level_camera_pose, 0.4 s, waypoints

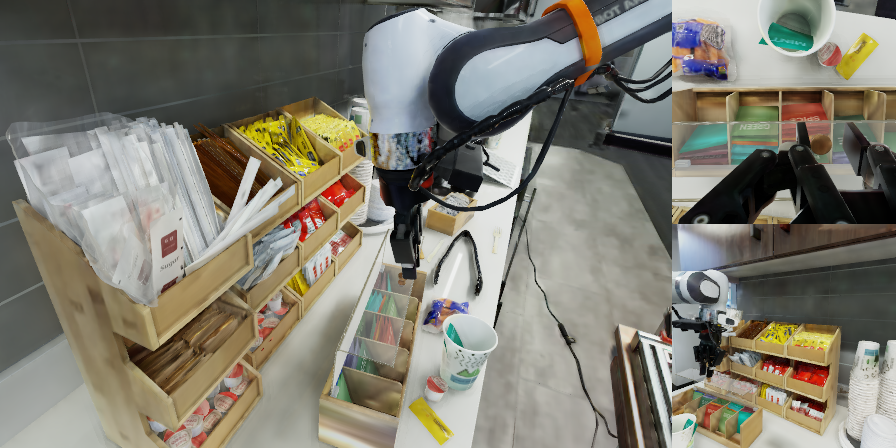R 133 336 487, 19 98 -5, -32 1 -95, 32. Camera 559, 2 48 88, 100 -5 0
R533584372519598495468501405032

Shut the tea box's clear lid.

R532588372518598494468500405032
